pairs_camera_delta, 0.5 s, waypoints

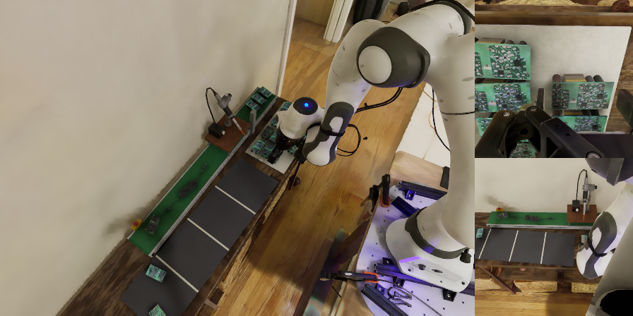R 157 -11 1130, -14 42 90, -56 71 -42, 76. Camera 993, 0 -51 -86

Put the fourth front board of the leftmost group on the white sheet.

position x=-26 y=+11 z=-61 rotation rx=-0.7 ry=-1.2 rz=-2.4 grip=-1
